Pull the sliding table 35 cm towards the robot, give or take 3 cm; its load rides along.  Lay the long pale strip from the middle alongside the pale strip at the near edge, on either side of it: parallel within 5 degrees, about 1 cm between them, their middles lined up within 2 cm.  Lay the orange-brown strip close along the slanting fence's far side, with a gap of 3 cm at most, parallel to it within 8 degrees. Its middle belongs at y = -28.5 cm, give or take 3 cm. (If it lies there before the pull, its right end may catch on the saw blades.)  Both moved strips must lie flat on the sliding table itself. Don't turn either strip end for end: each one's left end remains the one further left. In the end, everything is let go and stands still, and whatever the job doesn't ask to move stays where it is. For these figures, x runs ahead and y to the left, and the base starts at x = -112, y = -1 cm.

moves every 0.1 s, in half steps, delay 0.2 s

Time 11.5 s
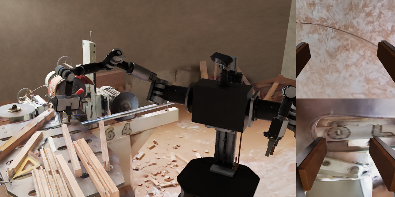C521 R373701682479597512419490442041e434624744 L639689572472593477553535577064e705685565 E465531

R498526504 L480506503495504506500
R503514504 L479506503495504506500
R506502505 L477504502495504506500
R506498505 L479504503495504506500e483518503
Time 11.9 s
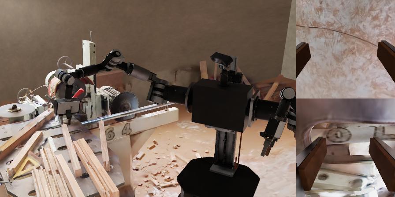C521 R373706683479597512419490442041e433626745 L634690572467591474553541574064e704687565 E465531

R508500506 L479504503495504506500e483520503
R508500506 L477506502495504506500
R508500506 L477506502495504506500
R510500507 L479506502495504506500
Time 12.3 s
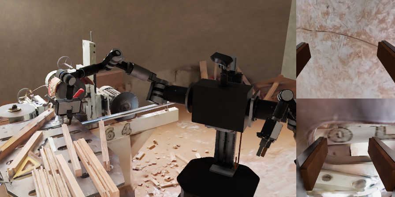C521 R373706684478597512419489442039e433625746 L629690573461588471553546571064e701690566 E465531

R512500508 L479504502494504508500
R513500509 L477504502494504508500
R513500509 L477506502493502505500
R517500511 L477506502493502505500e482522504
